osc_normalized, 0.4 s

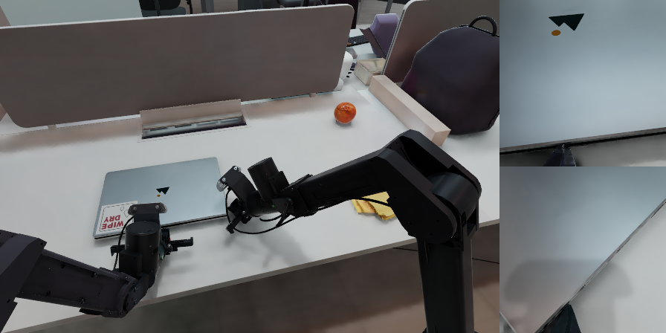R 436 -34 16, 53 51 -68, 68 -73 -1, 0. L 411 149 17, 86 -9 -50, -12 -99 -3, 0. Camera -31 31 605, 71 -17 -68, -24 -97 0

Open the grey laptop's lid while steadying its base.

[0.022, 0.002, -0.002, -0.011, 0.002, -0.010, 1.00, 0.058, 0.000, 0.129, 0.002, 0.009, 0.001, 1.00]
